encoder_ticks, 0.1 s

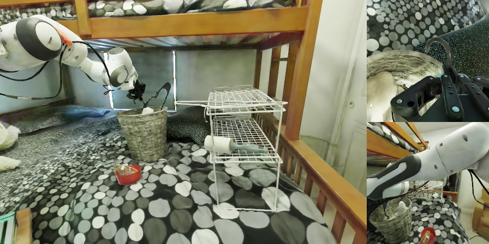R joints 52 49 -17 -69 26 156 108, 693 589 303, 48 44 -76, 85 0 53, 7. Camera 219 -481 510, 57 77 -30, 80 -60 -1
2644,2604,1852,1264,2344,3821,3274,7

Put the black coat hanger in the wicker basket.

2653,2700,1817,1386,2323,3798,3351,1
